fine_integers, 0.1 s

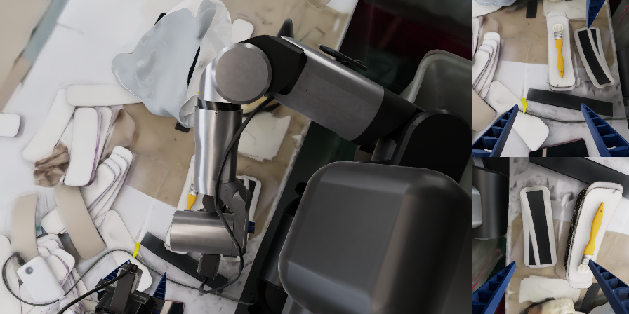R 240 1 182, 2 -8 -100, 98 22 0, 100. L 354 180 188, 5 -64 -76, -100 -9 1, 87. Camera 199 1 1037, 8 -18 -98, -92 -39 0
23963,88,18218,19221,24047,-744,10048,35374,18013,18767,19051,-17356,6918,8731

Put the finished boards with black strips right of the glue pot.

23958,-8,18035,19241,23997,-795,10078,35382,18023,18778,19051,-17356,6915,8812
